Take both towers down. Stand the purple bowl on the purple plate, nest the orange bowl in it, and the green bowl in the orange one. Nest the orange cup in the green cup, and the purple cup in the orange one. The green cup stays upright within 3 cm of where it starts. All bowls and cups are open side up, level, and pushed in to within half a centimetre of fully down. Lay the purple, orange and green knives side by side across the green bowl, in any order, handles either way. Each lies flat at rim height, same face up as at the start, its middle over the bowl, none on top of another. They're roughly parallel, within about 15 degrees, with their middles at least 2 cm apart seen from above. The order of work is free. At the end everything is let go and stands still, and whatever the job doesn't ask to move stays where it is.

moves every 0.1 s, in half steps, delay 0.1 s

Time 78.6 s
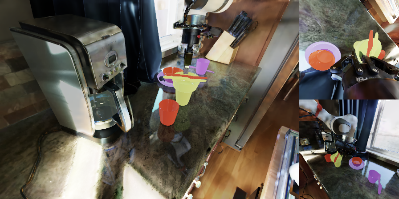C537 R540576402496597476483476405025e613465332

R504494495
R504494498
R504494498
hold
hold
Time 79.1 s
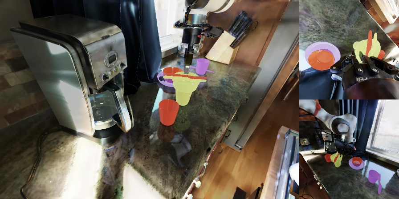C537 R540575401495597477483476404025e614464331

hold
hold
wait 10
R498502501497500499474
R498502501497500499474
R498502501497500499477
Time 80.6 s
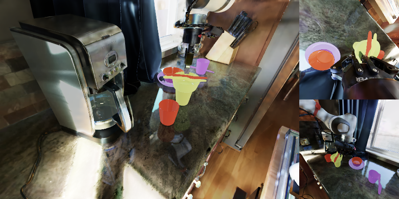C537 R540575401495597477483476404018e614464331

R498500501499500498487
hold
hold
R504484503
R510470502500502500500
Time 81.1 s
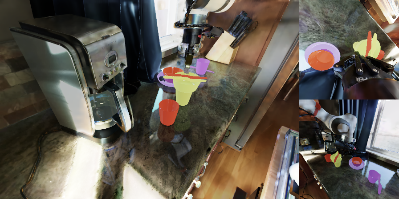C537 R540575401496597476483476405002e614464331

R527464513500518500498
R545464522500534500498
R554468535500548500498
R558472542500554500498
R551478548500556500498
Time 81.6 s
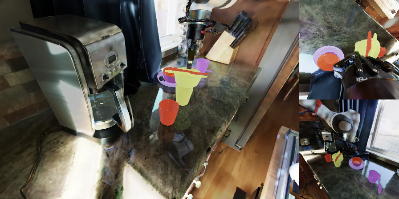C537 R545571407492597477469476408002e615464331

R542482551500556500498
R529486557502558499498
R520490566502558499498
R512494572502558499498
R508500577503558501498
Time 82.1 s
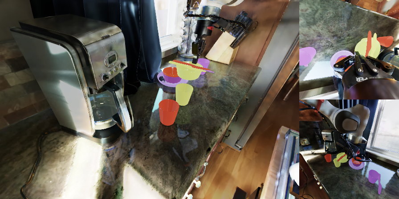C537 R552569418485597481437475426002e617464333

R501506580503558501498
R499510581502558499498
R493514582500558500498
R488516582500558500498
R489512562501542502498
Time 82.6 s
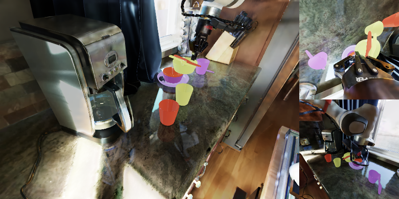C537 R553571430480597487417476449002e616466337

R484514556501540502498
R482514548501538502498
R481514546501538502498
R484510535503528501498
R483510529503524501498
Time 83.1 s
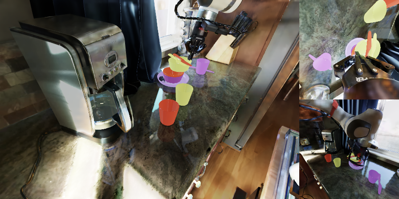C537 R551574439477597492408476470002e614469342

R482510523503522501498
R481510519503522501498
R480510517500522500498
R481510516500520500498
R481510516503520501498
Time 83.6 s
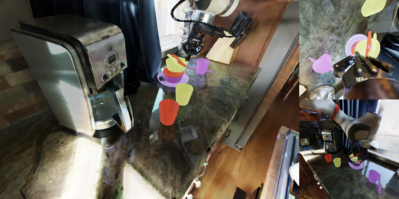C537 R548577441477597494405476480002e613471344

R484508517503518501498
R489504513503514501498
R492500511503510501498
R496498509503508501498
R496496509503506501498
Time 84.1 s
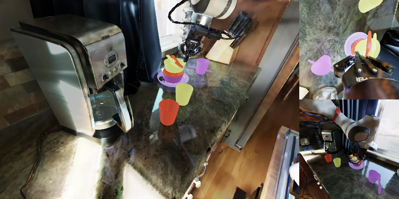C537 R547578443477597495404476485002e611471345

R497496508503506501498
R497496508503506501498
R496498506
hold
hold
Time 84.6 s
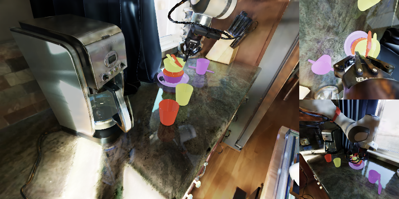C537 R546578444476597497404476487002e611471345

hold
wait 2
R500522500
R500538500
R500546500
R501548497
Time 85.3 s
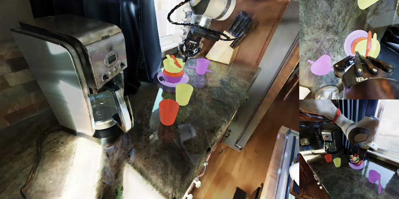C537 R546580444476597497404476488002e611472346

R502542495
R501534493
R502526490
R502522490
R502520490
